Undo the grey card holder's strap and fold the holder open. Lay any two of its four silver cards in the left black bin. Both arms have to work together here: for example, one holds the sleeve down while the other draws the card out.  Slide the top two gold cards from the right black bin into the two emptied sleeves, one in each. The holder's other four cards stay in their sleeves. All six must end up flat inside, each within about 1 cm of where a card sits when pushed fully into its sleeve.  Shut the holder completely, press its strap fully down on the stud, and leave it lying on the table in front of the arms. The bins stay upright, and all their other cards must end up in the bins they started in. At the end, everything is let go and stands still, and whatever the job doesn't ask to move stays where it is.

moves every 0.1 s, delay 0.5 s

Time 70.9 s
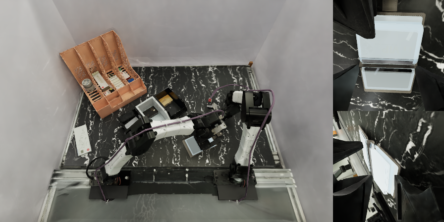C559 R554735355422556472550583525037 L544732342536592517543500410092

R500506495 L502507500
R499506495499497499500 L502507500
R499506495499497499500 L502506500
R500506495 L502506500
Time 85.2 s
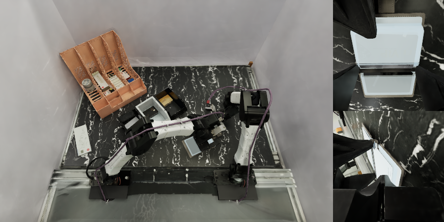C559 R552735353420551468546586522000 L544735342536592515539500408092

R501503502
R501503503
R501503502 L501500500500500500495
R501503502 L501500501500500500495
R501503502 L501500501500500499492
R501503502 L501499501501500499492
R501503502 L502499500501500499493
R501503502 L502499500501500499495
R501503502 L502498501
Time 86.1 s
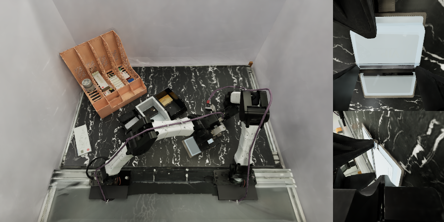C559 R552735353420551469546586522000 L544736342536592515539500408087

R501503502 L502499501
R501503502 L502499501500500499506
R501503502 L502499501
R501503502 L501499501
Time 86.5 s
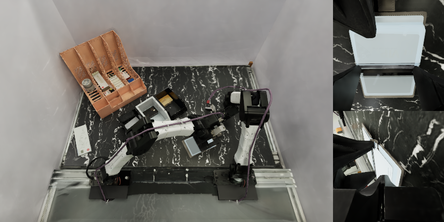C559 R552735353420551469546586522000 L544736342536592515539500408084

R501503502 L502499500
R501503502 L502499500
R501503502 L502499500
R501503502 L501499501
R501503502
R501503502 L501499501
R501503502
R501503502
R501503502
R501503502
R501503502 L501498500
R501503502 L500497500
R501503502 L498497499
R501503502 L496496498
R501503502 L493496497
R501503502 L490496496
R501503502 L491496496
R501503502 L491496496
R501503502 L491496496
R501503502 L491496496
R501503502 L491496496
R501503502 L491496497
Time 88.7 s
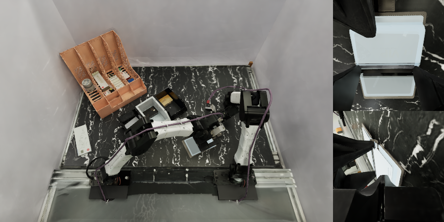C559 R552735353420551469546586522000 L544736342538591516539500408084

R501503502 L491496497
R501503502 L491496497
R501503502 L492497496
R501503502 L492497496
R501503502 L493497497
